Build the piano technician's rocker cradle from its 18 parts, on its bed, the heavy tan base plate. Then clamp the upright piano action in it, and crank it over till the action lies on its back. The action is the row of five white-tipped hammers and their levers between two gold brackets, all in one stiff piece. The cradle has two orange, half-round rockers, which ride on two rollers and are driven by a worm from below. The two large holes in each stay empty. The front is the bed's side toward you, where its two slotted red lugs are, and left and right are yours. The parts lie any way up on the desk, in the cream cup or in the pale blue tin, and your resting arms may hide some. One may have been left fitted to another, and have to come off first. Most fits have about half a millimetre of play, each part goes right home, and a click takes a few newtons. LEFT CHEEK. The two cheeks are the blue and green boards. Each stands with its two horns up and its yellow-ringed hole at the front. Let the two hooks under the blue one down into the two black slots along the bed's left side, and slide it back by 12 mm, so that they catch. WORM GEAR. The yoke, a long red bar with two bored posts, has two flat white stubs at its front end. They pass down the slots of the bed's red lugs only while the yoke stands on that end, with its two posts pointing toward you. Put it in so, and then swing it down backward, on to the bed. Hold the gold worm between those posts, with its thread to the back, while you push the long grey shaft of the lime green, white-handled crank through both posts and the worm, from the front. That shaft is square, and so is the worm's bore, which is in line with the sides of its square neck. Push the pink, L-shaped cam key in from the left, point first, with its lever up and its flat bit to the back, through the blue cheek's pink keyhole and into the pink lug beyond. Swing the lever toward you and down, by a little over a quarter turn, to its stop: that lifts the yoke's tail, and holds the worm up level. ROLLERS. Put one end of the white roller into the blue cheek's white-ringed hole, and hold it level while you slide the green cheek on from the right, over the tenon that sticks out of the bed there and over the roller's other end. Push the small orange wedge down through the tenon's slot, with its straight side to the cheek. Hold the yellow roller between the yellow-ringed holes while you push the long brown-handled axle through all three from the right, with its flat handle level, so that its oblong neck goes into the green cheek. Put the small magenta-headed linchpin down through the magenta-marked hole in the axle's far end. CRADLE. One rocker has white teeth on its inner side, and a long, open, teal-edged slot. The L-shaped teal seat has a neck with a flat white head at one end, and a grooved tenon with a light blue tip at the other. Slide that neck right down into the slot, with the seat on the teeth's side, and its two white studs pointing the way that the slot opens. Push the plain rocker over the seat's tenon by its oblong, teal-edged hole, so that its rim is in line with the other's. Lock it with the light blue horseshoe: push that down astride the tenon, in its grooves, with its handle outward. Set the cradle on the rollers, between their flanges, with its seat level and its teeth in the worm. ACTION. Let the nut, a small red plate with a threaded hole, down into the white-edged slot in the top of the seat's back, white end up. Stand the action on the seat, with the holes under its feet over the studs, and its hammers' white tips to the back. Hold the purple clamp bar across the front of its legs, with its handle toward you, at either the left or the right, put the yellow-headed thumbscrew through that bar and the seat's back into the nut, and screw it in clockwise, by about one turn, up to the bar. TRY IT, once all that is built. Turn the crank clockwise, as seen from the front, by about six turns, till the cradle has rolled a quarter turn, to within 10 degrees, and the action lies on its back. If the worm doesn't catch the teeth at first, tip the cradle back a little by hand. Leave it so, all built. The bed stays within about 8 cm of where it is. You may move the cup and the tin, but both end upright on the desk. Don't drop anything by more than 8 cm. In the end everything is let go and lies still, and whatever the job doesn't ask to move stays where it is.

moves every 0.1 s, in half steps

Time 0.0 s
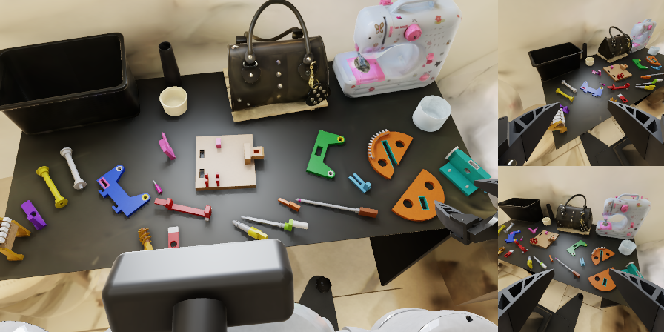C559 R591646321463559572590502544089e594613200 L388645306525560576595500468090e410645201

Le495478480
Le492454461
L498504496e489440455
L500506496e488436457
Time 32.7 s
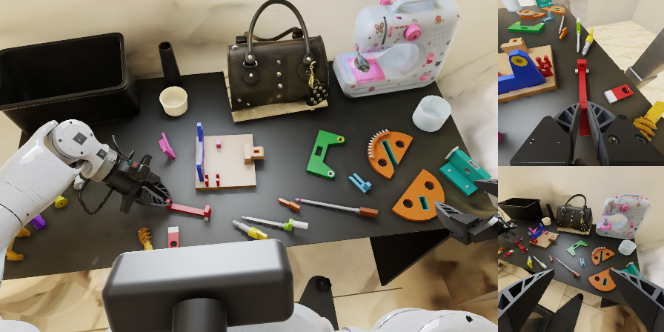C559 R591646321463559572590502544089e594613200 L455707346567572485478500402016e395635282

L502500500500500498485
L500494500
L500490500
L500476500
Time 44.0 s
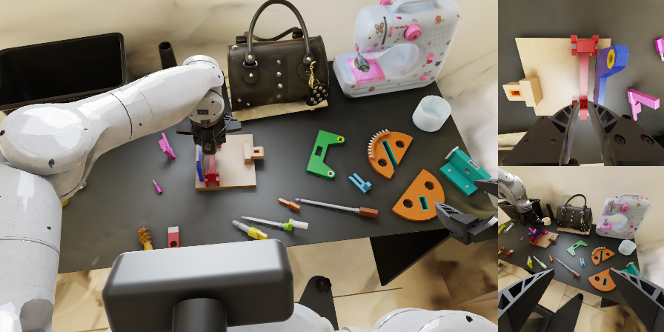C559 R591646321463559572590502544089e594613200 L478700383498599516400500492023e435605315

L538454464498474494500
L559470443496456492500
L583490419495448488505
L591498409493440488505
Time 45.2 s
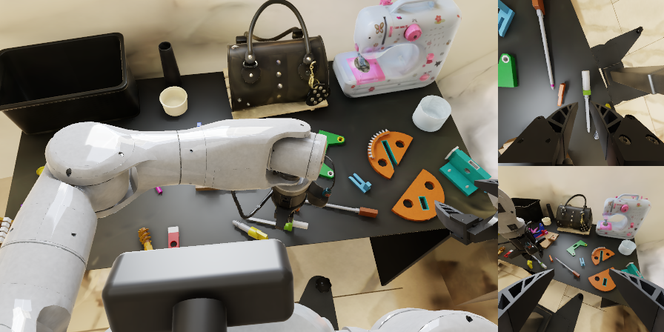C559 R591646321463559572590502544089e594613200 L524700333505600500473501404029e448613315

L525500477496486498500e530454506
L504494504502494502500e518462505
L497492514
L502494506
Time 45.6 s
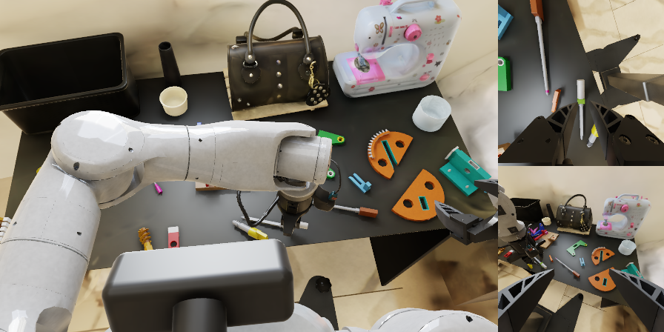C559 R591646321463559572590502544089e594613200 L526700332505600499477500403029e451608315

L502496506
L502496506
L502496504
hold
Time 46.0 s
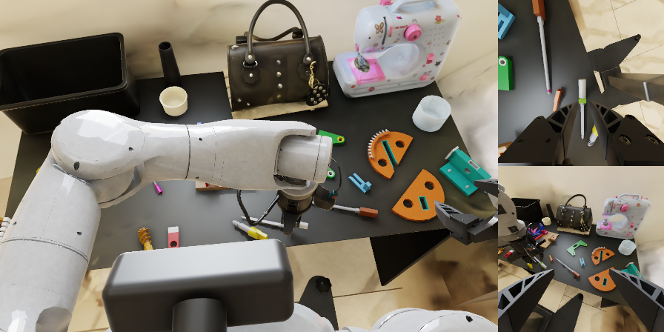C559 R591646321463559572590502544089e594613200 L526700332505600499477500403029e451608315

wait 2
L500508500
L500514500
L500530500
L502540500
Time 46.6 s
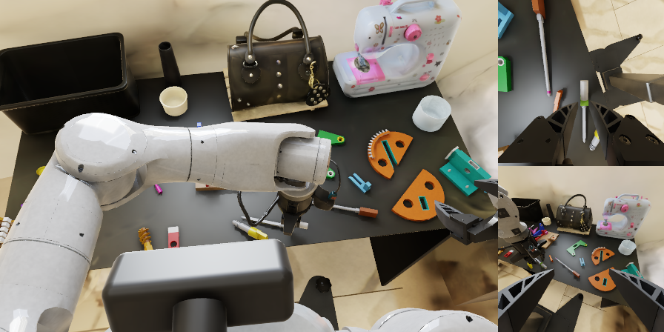C559 R591646321463559572590502544089e594613200 L526703333505600500477501403029e452609315

L500538496e516502499
L500532496e516494499
L496520504
L498512502
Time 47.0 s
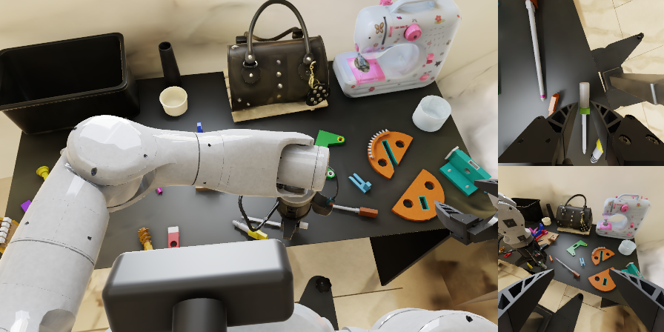C559 R591646321463559572590502544089e594613200 L527709333505600499477501403029e454610315

L500508498
L500508498
L500506498500498500471e508486500
L498504498500498500471e508486500
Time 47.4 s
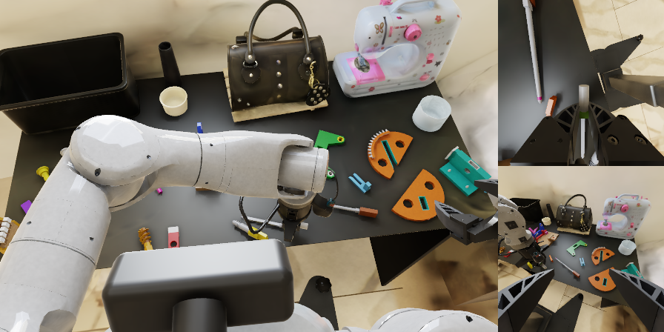C559 R591646321463559572590502544089e594613200 L527710332505600499478500402015e455610315

L496498504502502502485
L498500500502502500487
L500500498500500500487
L500500498498498500487
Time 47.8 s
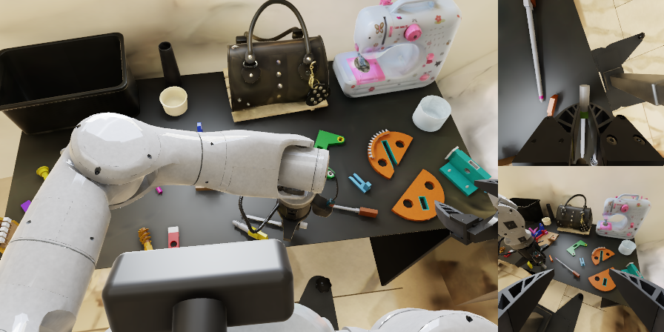C559 R591646321463559572590502544089e594613200 L527710333505600500477501403014e455608315

L500496500
L500490500
L500476500
L500464500
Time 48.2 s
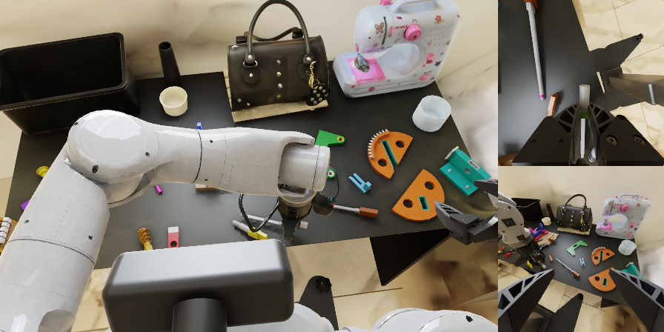C559 R591646321463559572590502544089e594613200 L527707332505600499478500403014e455607315

L500464504e504452502
L500472504e508452500
L495484510
L498494504
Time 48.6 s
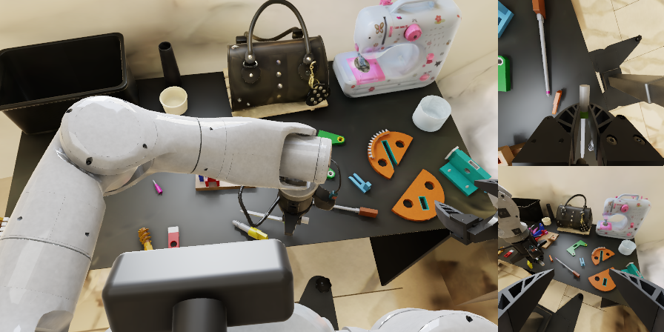C559 R591646321463559572590502544089e594613200 L527702333505600499478500402014e455600315

hold
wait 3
R495500518500500496500 L484496501502502500490
R488498533502498492500 L466494504504500500490
R461502560505490482490 L427486510508498498490
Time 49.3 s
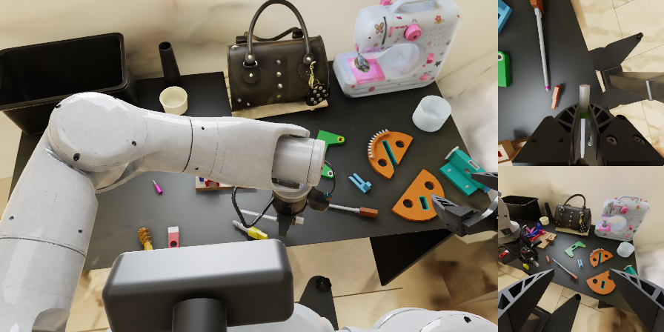C559 R590646327466560573590497544087e598613204 L522701333505600501477503403014e450598316

R443508579508484472490 L399480512510498497490e412442499
R409516577508470464489 L381474517510498497490e404424491
R394526566508464458494 L371470523512498501490
R381534551506456458492 L371470521512498499490
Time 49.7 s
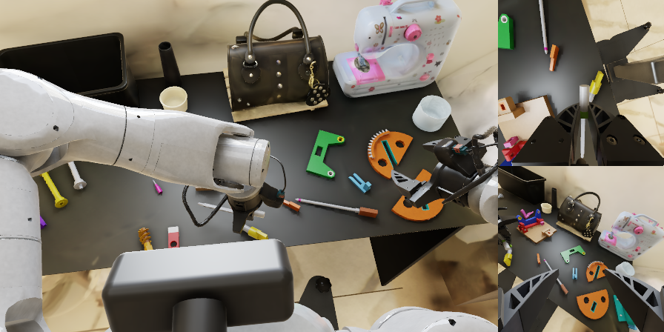C559 R574650342469564570574470560074e610611220 L499697335507599509477510403014e430587313

R376540539504452458494 L373472517512498497490
R374544529506450456493 L371472517512496497490e409434451
R371546519506448458495 L371472517512496499490e417432441
R371548511504446460493 L369468521514498501490
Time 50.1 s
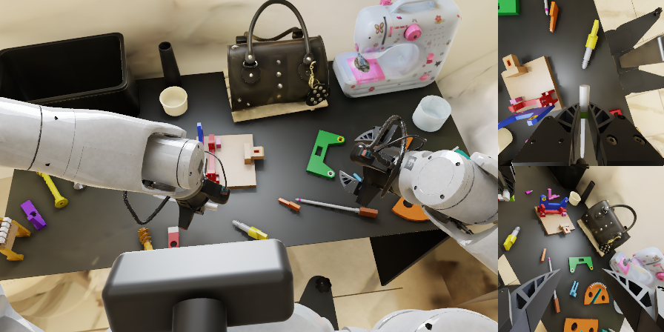C559 R549659348468571563537448577065e618605246 L473692338509598517478519404014e411576303

R373548509504444460495 L373470519512498497490
R372550503506442464493 L371472515512496497490
R374550499506440466495 L371472515512496497490
R378552493506440466493 L375470513512496497490
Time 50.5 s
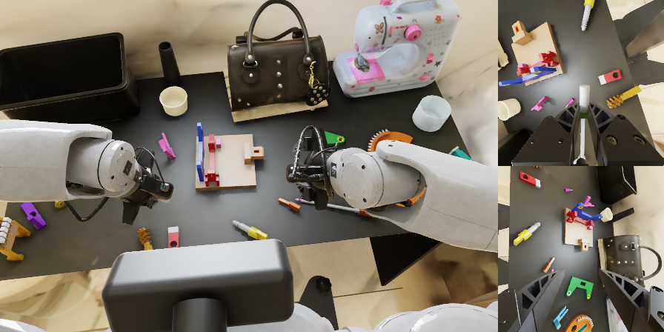C559 R524668349464577552488440579056e613601277 L448687341512596525478527406014e394570287

R378552493508440468495 L373470517512496497490
R379554485508440470493 L375470517512496497490e449488407
R379554483508438472495 L373470519512494497490e457494409
R381554477509438476493 L377470519512496499490
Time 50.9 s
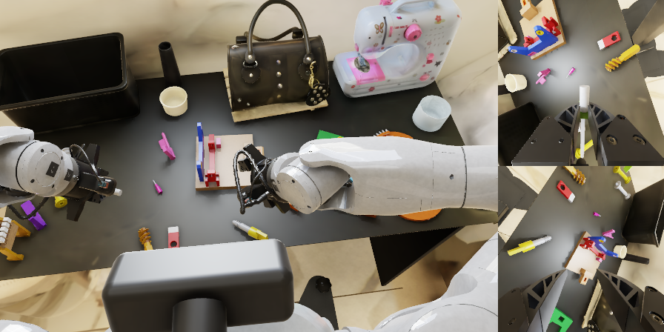C559 R499679347459582541444442560047e597599303 L423682343514594532479535409014e384569269

R385552477509438476495 L383470519514496499490
R386554469509438478492 L413478515510496499490
R388552470511438483494 L441484513506496498490
R392556458511438487493 L471490508
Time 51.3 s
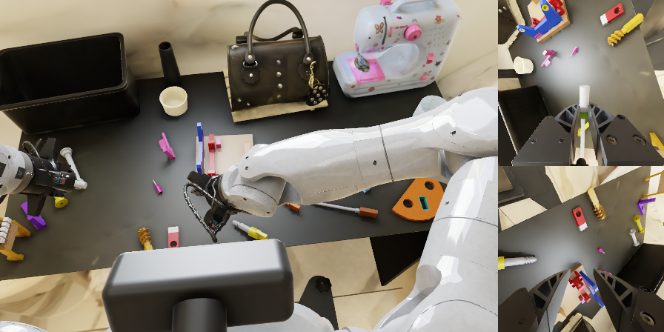C559 R476689341455585527417448522038e575599318 L408679345514591538481540410014e380570259

R394556454513438489495 L488496503
R401554438510440493500
R406552431510444495500
R426548420508454500500
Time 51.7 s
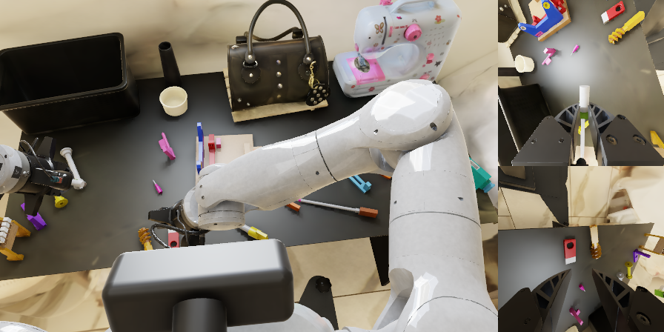C559 R456699328449585514414452482034e556602323 L407678345514591538481540410014e380570258

R441540411506460504500
R468530426502474502500
R485518447500486502500
R495508474500494502500
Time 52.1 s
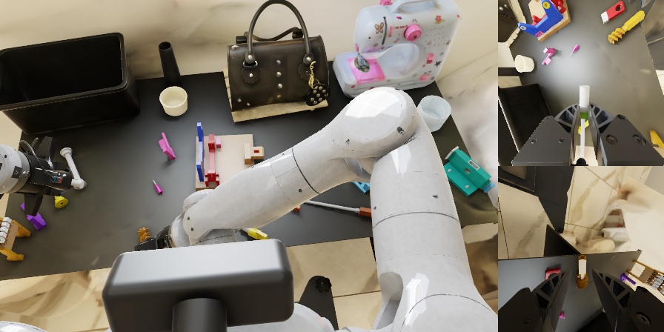C559 R450704315446584507419450467034e549606324 L407678345514591538481540410014e380571258

R499504488
hold
hold
R496506500
R492510500
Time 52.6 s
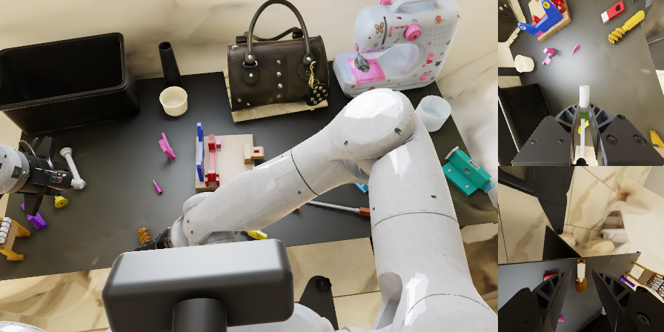C559 R449705315445583507420450467034e548607324 L407678345514591538481540410014e380571258

R486518503
R482524503
R486524503
R488520501
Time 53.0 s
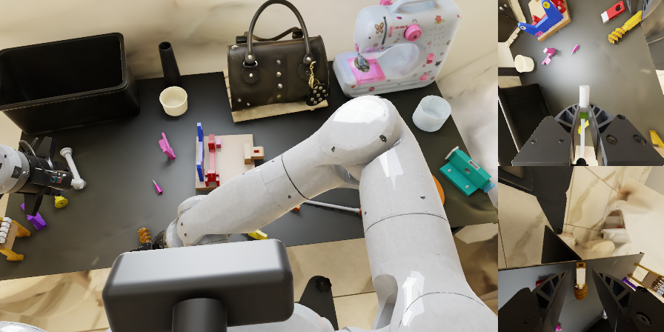C559 R446709315445583507420450467034e545610323 L407678345514591538481540410014e380571258

R492514502
R494510500
R498506502
R498504500
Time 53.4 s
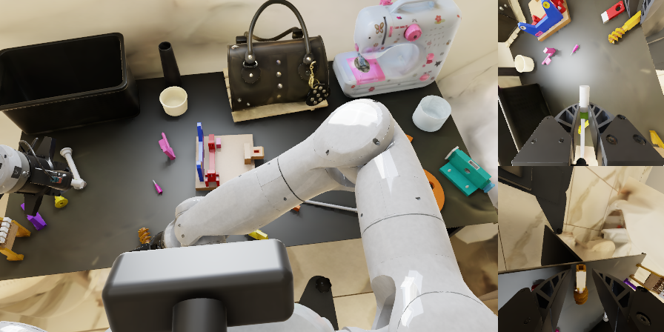C559 R445710315445583507420450467034e544611323 L407678345514591538481540410014e380571258

R500502500500500498466
R500502500500500498466
R500502500500500500481
R500500502500500500487
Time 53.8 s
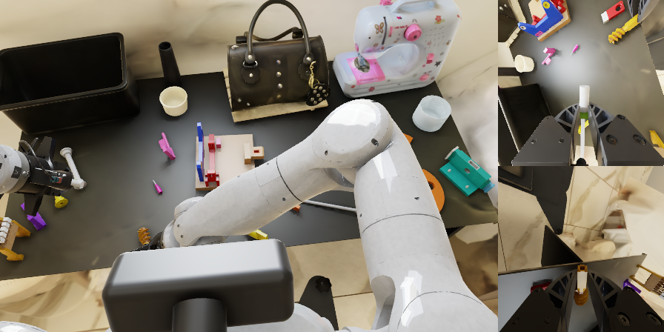C559 R445711315446584507420450467014e544611323 L407678345514591538481540410014e380571258

R502500502500500500487
R502500502500500500487
R500496500
R500490500
R500474500
R498462500
R498464500
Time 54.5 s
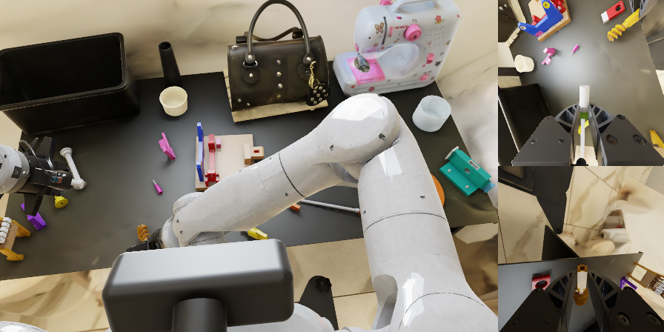C559 R445706315446584507420451467014e545608324 L407678345514591538481540410014e380571258

R498472498
R498484498
R498492500
hold
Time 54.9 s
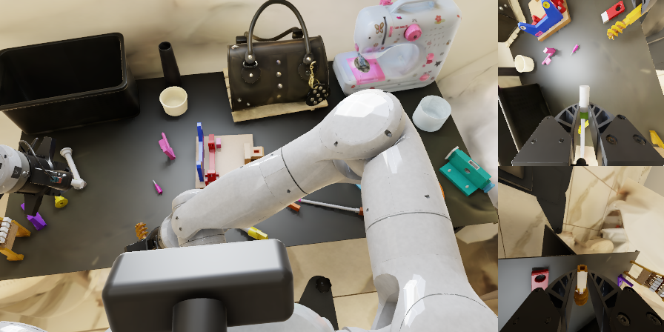C559 R445703315446584507420451467014e546606324 L407678345514591538481540410014e380571258

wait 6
R509488513498502500490
R517476525498504500490
R533452556500510500490
R548436573498512500490
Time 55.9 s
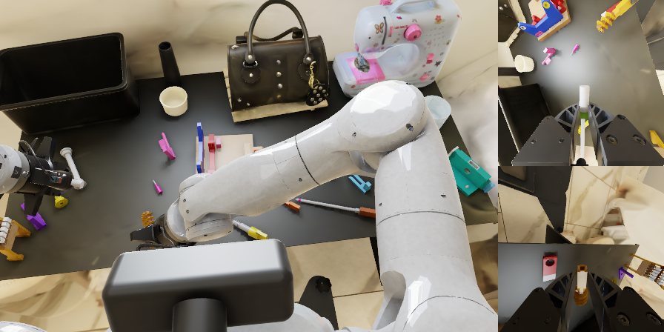C559 R450697322446584507418450471014e552602324 L407678345514591538481540410014e380571258

R559428593500514500490
R562430600500516500490
R564438604498516500490
R566446608498516500490
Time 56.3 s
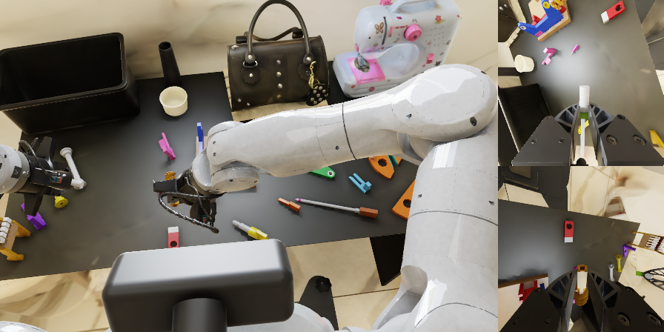C559 R463684341448585510416450480014e565593321 L407678345514591538481540410014e380571258

R570468616500518500490
R567486618500520500490
R558522605498518500490
R551552595498516502490
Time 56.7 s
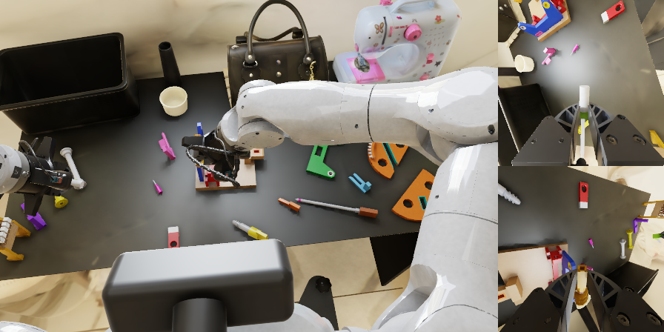C559 R475683363449584516414450491014e571593319 L407678345514591538481540410014e380571258

R535570560498510500490
R520570533500506498490
R505548510
R504530502
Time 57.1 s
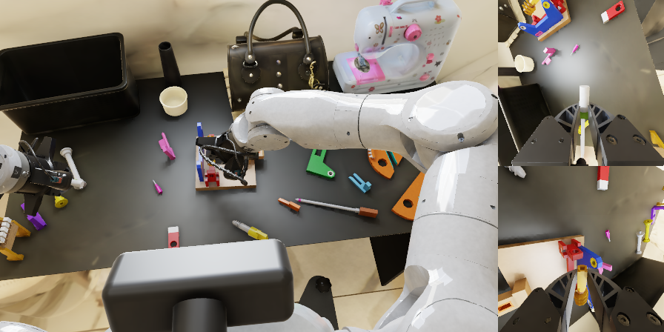C559 R479694369450585517414450494014e569600320 L407678345514591538481540410014e380571258

R498512500
R500506500
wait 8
R498502500
R498504500
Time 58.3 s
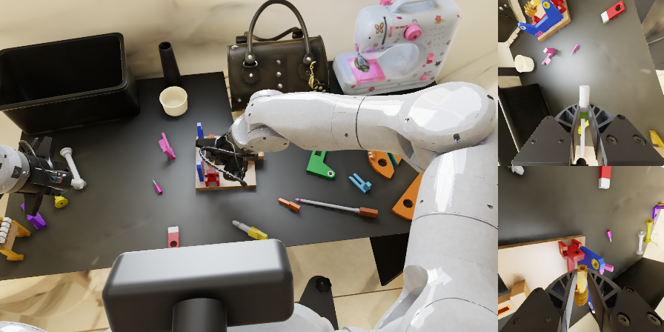C559 R478695370450585518414450494014e569600321 L407678345514591538481540410014e380571258

R498508498500502500490
R498510498
R498508494
R500506496
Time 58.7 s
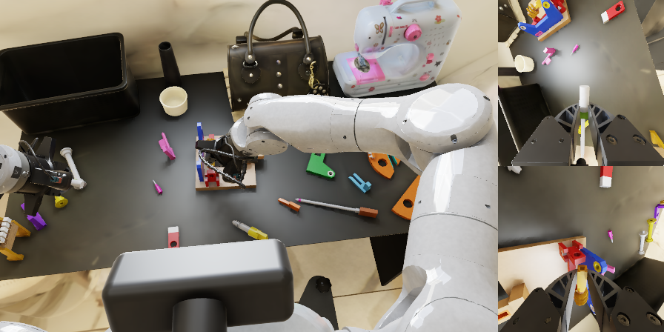C559 R478697369450585518413450495014e568601321 L407678345514591538481540410014e380571258

R500502496
R500502494498500502490
R500500494494500502490
R500502496492500500490
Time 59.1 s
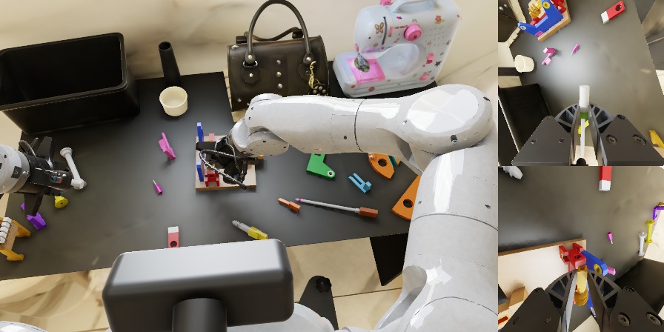C559 R478697368450585516414450496014e568601321 L407678345514591538481540410014e380571258

R500502500494502500490
R498502500494500500490
R498506498
R498508500496500500490
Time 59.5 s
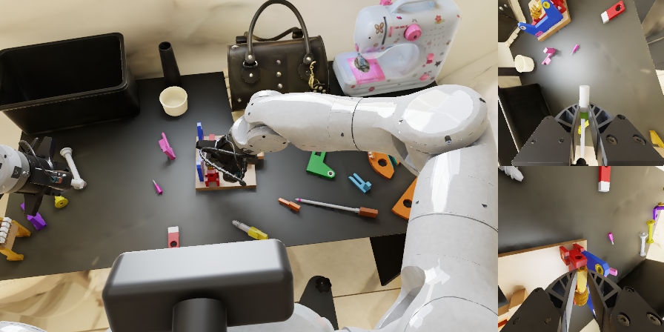C559 R478698369450586513414450498014e567602321 L407678345514591538481540410014e380571258

R498512498
R498512500
R498510500
R500506500
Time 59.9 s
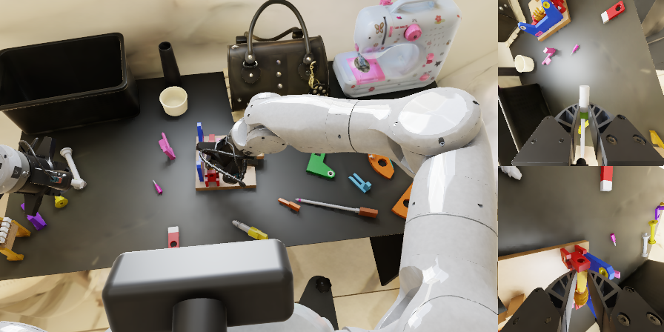C559 R478700368450586512414450498014e567603321 L407678345514591538481540410014e380571258

hold
hold
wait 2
L516504495500508496490
L533506492500516494490
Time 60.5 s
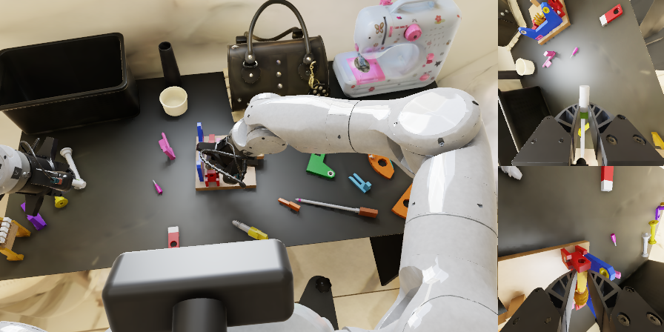C559 R478700368450586512414450498014e566604321 L409678345517591538478541411014e380571258

L565516482501530488490
L594522471501544482490
L608528464501552478490
L614530462503554476490
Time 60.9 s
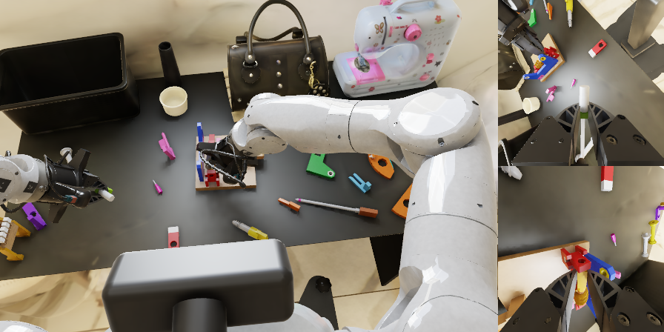C559 R478701368450586512414450498014e566604321 L428682340541586530456548424014e379574262

L612534460507552474490
L613536458509552474490
L613536458512550473490
L615534456514550471490
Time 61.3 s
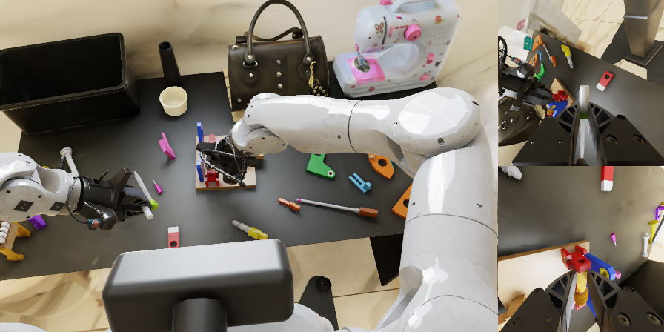C559 R478701368450586512414450498014e566604321 L452687333566573518442565450014e381582272

L615536454516548471490
L617536455518546469490
L602534462516540471490
L590532471513534475490
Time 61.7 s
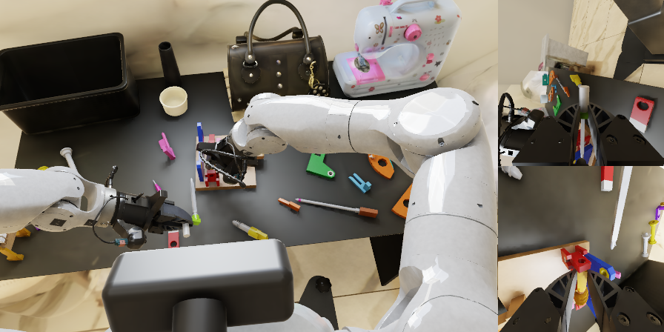C559 R478701368450586512414450498014e566604321 L474692327583555504447582479014e386592286

L558524493509522484490
L534518508503512490490
L513508515502504496490
L505506510
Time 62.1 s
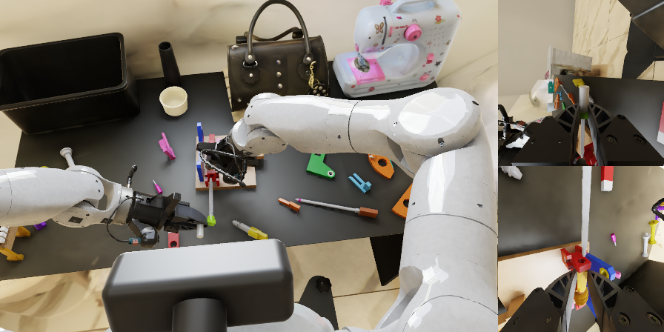C559 R478701368450586512414450498014e566604321 L479695328587550499450586486014e391597293

L504502506
L504500502
L504498500
L504498500
L504498500
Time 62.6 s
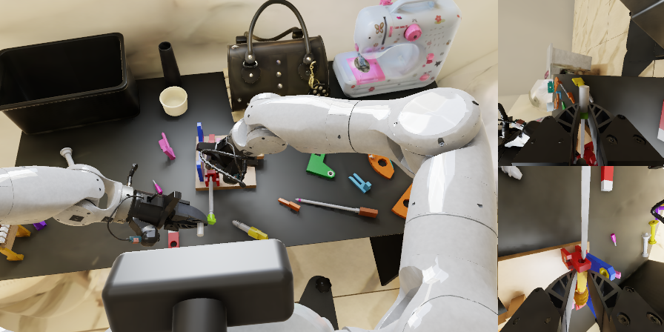C559 R478701368450586512414450498014e566604321 L479695329587550500450586486014e392597293

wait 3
L500500502
R500500500500502498490 L498500504
L498502508
L495502510
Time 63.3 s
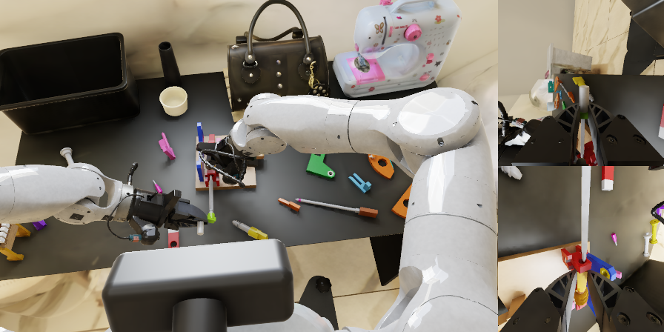C559 R478701368450586513413450499014e566604321 L479695330587550499451586486014e392598293

L497502512
L499502514
L499502518
L499502522
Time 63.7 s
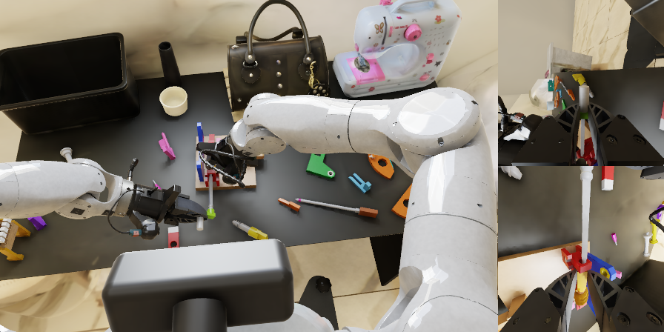C559 R478701368451586513413450499014e566603321 L479695333587550499451586486014e393598295

L499502524
L499502524
L499502524
L497502524
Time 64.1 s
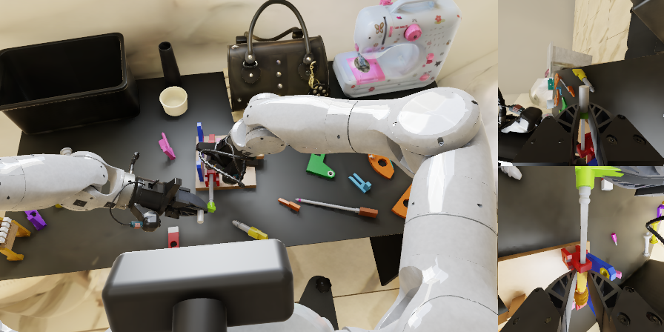C559 R478701368451586513413450499014e566603321 L479696337587550499451586486014e395599297

L497502518
L497502514
L498502508
L498502504
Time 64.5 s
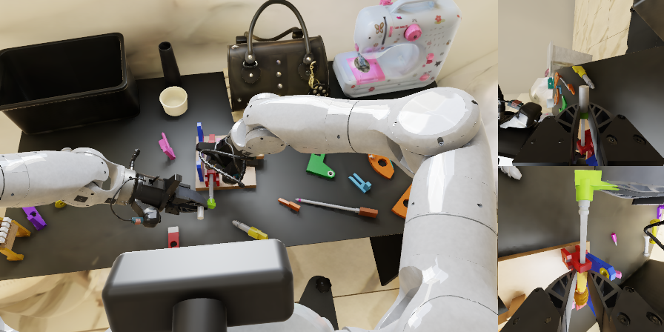C559 R478701368451586513413450499014e566603321 L479696339587550499451586486014e396600298

hold
hold
L498502508
L499502514
L498504530
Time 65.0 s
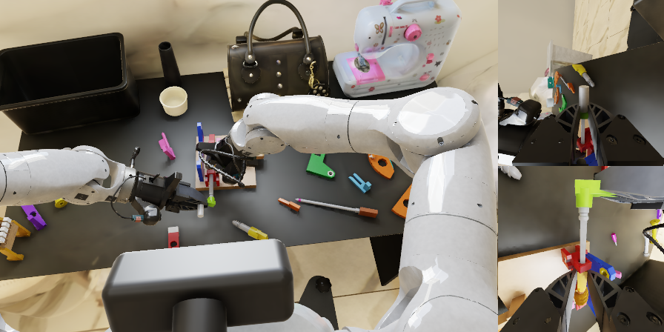C559 R478701368451586513413450499014e566603321 L479696341587550499451586486014e398600299

L498506540500502500490
L497506546
L497508546
L498508540
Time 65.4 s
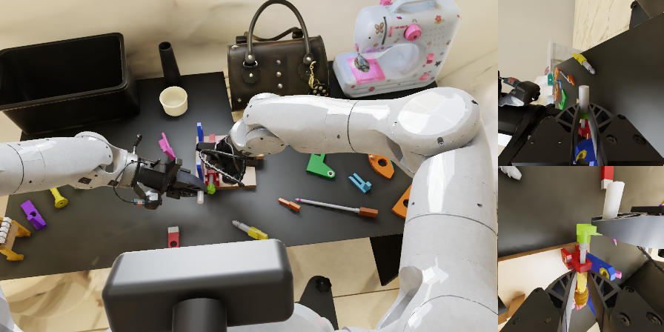C559 R478701368451586513413450499014e566603321 L478697350587549499451586486014e402603302

L498506534
L499504524
L499504520
L499504516e521502513
